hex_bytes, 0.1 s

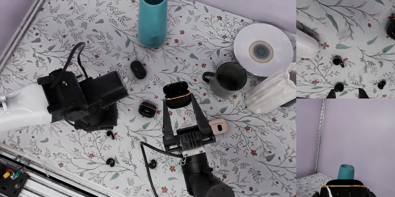R 66 489 129, -25 -34 91, 97 -14 21, 54. L -112 659 117, 16 99 -7, 99 -15 7, 26. Camera 757, 0 96 27, 100 0 0

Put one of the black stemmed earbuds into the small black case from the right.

8008008008008008007898037F384F83D7DA7BDB83
